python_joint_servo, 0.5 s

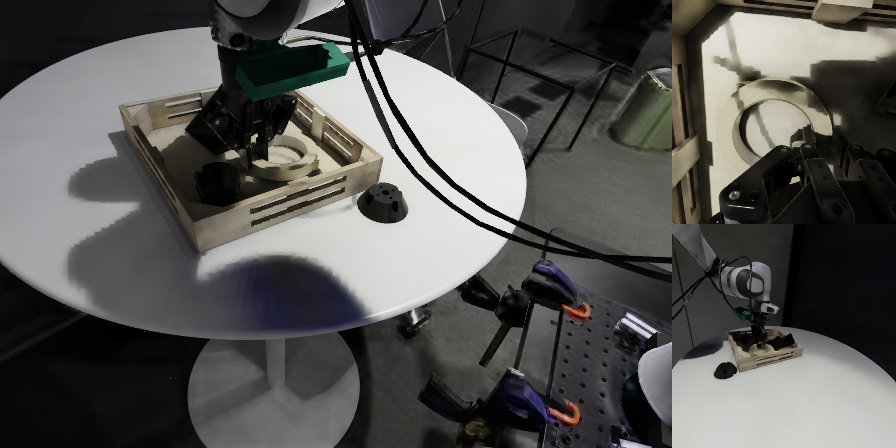R joints 10 28 -9 -104 5 132 21, 648 28 25, 0 0 -100, 37 93 1, 20. Camera 325 435 381, 29 -67 -68, -87 -48 10
arm.servo_j([0.179, 0.487, -0.149, -1.820, 0.092, 2.306, 0.374])
arm.gripper.move(0.020)

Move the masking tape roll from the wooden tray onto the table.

arm.servo_j([0.197, 0.343, -0.160, -1.830, 0.059, 2.172, 0.404])
arm.gripper.move(0.000)
